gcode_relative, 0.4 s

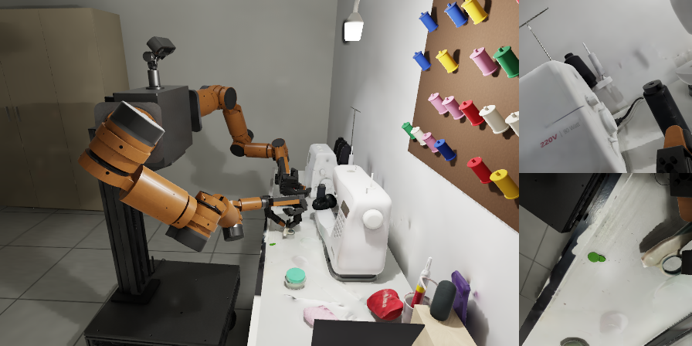R 464 -9 34, 14 -12 -98, -99 9 -15, 11, tips -95 -81 141, -98 -112 137, -53 -102 133, -37 -90 42, -19 -109 35. L 536 232 103, 93 17 -32, 23 -96 16, 53, tips -95 74 149, -105 127 153, -81 145 151, -37 91 42, -19 109 34. Camera 456 -1215 715, -10 93 -34, 99 10 0

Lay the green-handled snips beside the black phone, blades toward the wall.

T1 G91 G1 X0.0 Y-0.4 Z-6.0 A0.0 B0.0 C0.0 S9.5
T2 G91 G1 X0.0 Y0.0 Z0.0 A0.0 B0.0 C0.0 S51.9
